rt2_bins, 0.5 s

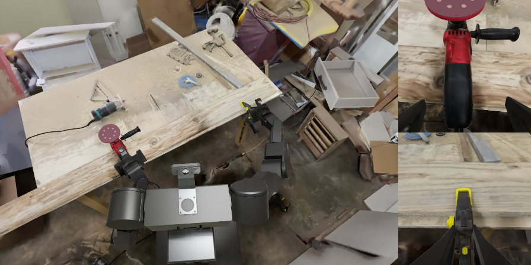R 621 -376 51, 79 38 -48, 43 -90 0, 20. L 322 308 118, 63 39 -67, 54 -84 1, 96. Camera -172 -40 1214, 49 -1 -87, -7 -100 -2

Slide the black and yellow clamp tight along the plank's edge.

0 142 100 128 129 128 127 255 127 129 128 128 127 130 7
